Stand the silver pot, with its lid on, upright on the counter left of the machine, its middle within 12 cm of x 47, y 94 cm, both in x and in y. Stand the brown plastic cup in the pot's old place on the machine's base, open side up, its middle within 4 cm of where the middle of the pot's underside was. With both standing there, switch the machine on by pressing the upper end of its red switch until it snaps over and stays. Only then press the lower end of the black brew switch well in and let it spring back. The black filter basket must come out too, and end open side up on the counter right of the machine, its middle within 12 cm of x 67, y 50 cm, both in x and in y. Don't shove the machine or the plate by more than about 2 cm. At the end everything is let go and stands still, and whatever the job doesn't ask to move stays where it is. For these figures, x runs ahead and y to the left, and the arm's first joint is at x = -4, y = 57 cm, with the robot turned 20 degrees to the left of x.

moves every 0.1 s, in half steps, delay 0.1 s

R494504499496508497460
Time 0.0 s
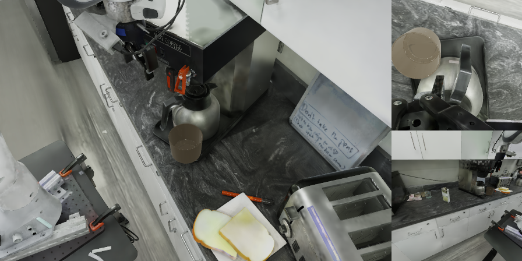C550 R464628409502600505432498573088e361559340

R490508501495516493460
R482514502490522487460
R480518499488528484460
R480522499486532484471
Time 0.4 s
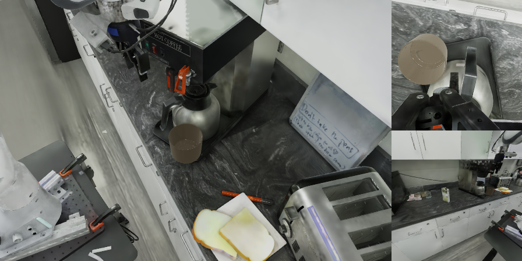C550 R462630409506600501440503580064e359559340

R484522502488532484481
R483524506488530484491
R483526508488532482500
R487528510488532482500
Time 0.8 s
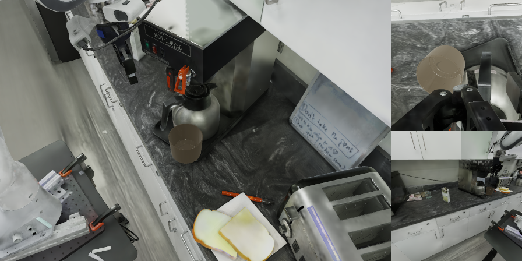C550 R458635410516598489461516591034e354560342

R491530511488530482500
R494532513488530480500
R495536520488532480500
R499540524488532480500
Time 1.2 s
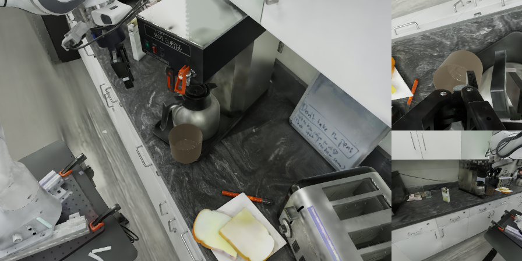C550 R455642412525593474490529595034e353560347

R505542527488530480500
R510544532491528479500
R512544534491528477500
R516542530491530477500
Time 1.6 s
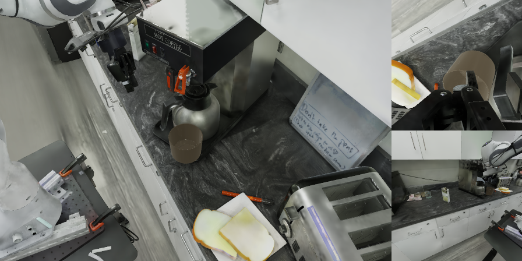C550 R455651418531587461516535592034e360559356

R521540527491530477500
R525536521491528475500
R526534520491526473500
R528530518493526473500
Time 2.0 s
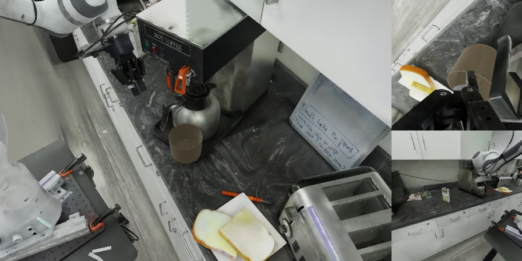C550 R458659422536579451539536585034e371558365

R532528516493526473500
R535526513493524475500
R529524512495522477500
R521514509498516484500
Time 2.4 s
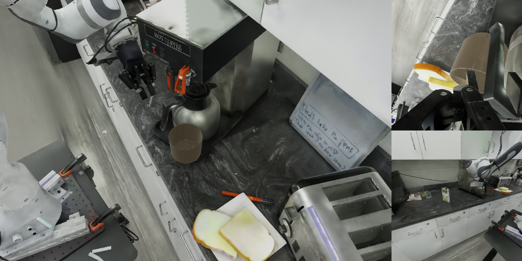C550 R465666425540569439563529573034e390560373

R517508506498510486500
R516506504498510488500
R514510504497510490500
R515508506497508490500
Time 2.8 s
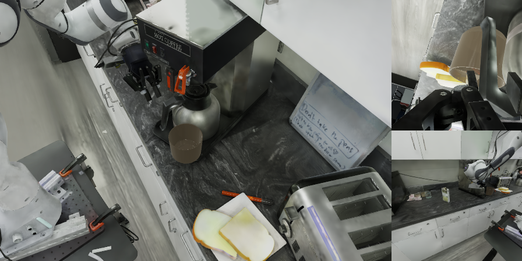C550 R468669426540564434571523566034e398563377

R512504504497506492500
R510504503497506492500
R512506504499508492500
R512506504499506492500
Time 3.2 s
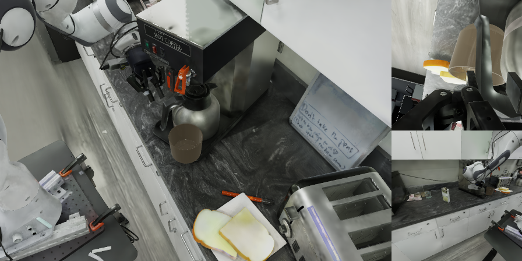C550 R471670426541560431576519562034e403566379

R506502503
hold
hold
hold
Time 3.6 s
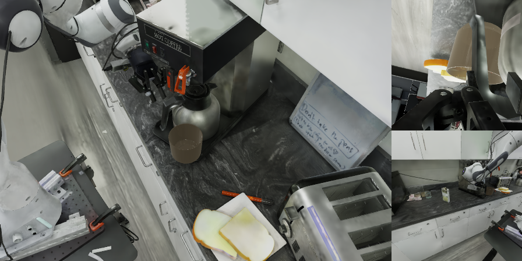C550 R472671427541559430578518561034e405567380

hold
R507502491500506500500
R515504480500512500500
R520514468500518502500
R518518468500520502500
R511512479500514500500
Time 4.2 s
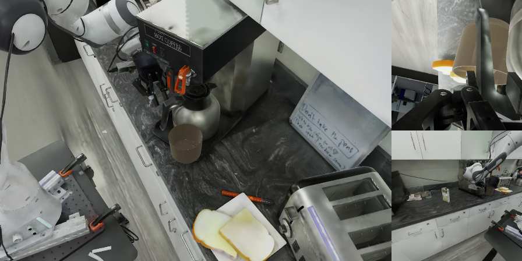C550 R475672421534559427583518553034e407568380

R506512487500508500500
R502512484500506500500
R505516480500506500500
R506516485
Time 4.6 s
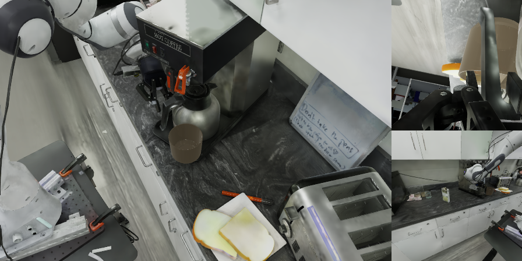C550 R476674418530558424586518548034e409569381

R503510494502502500500
R503508494
R503508490502504500500
R504512488
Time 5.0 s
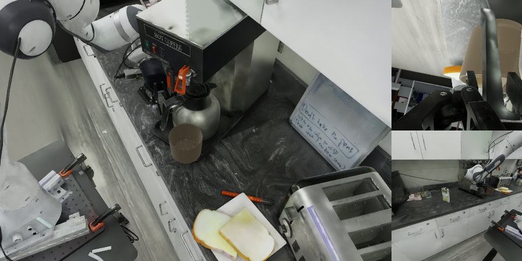C550 R477676416528559424587518546034e410570380

R504512488500504500500
R503510492
R500504498
R500500502
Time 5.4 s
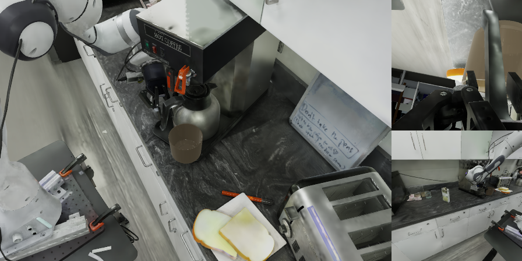C550 R478678413526559423588518544034e411570380

hold
hold
hold
R500500500500500500466
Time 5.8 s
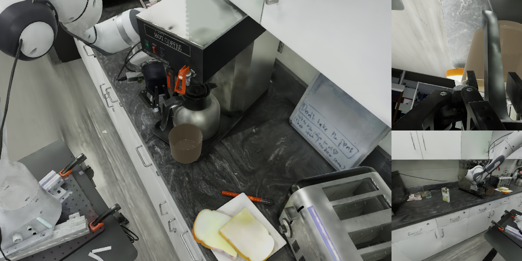C550 R478678414526559423588518544034e411570380

R500500500500500500466
R500500500500500500470
R500500498500500500480
R502498500500500500483
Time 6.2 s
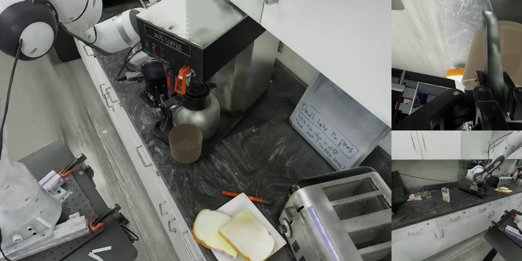C550 R478678414526559423588518544017e411570380

R502498500500500500483
R499480504499498496483
R497460508499496494490
R495446509497496492490
R493446509497496492490
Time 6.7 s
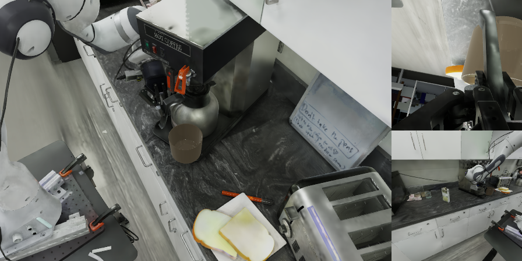C550 R478676414527558424588517545017e410569380

R497472504497498496490
R502490500
R502494498
R504490501
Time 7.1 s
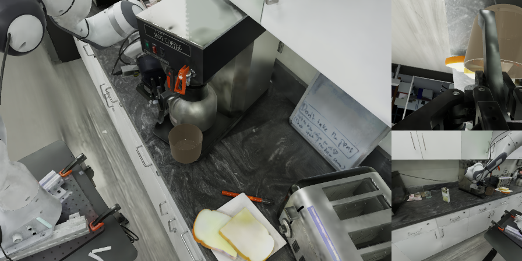C550 R476671415530557423587516546017e407568379

R504490503
R504490503
R500492500
R500496500
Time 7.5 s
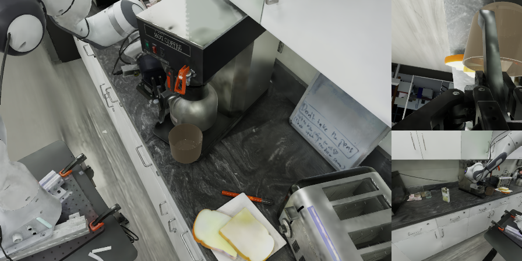C550 R477670416531556423587515546017e407568379

hold
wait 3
R476498511500492498490
R454496524500484498490
R436496538500476500490
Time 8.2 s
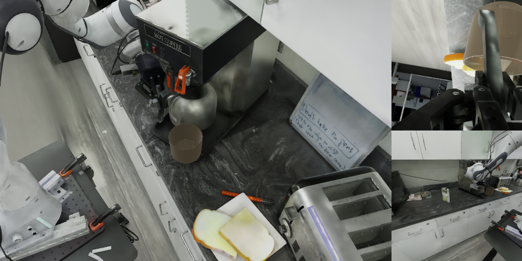C550 R474670417534556424586515549017e405567379

R438496540500476500490
R446500539502478500490
R469502522502488500490
R479500534500484500490
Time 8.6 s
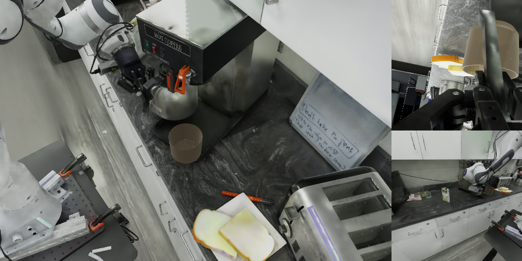C550 R463669425545556430577514562017e397564379

R485504551500480502490
R473506569500472500490
R483506568500476500490
R506508565500480500490
